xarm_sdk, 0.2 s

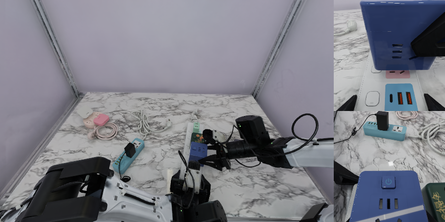R 234 -135 95, 18 85 -50, 98 -21 0, 60. L 187 -94 28, 93 -19 -32, -21 -98 0, 78. Camera -90 1 575, 76 -1 -65, 0 -100 2
right.set_servo_cartesian([233.8, -134.5, 95.1, 179.9, -59.9, 78.2])
right.set_gripper_position(561)
left.set_servo_cartesian([186.7, -94.4, 27.7, 179.9, -71.2, -11.7])
left.set_gripper_position(737)

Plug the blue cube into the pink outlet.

right.set_servo_cartesian([229.9, -135.2, 89.2, 181.0, -59.8, 77.6])
right.set_gripper_position(172)
left.set_servo_cartesian([180.8, -86.3, -0.5, 186.6, -67.7, -19.5])
left.set_gripper_position(352)
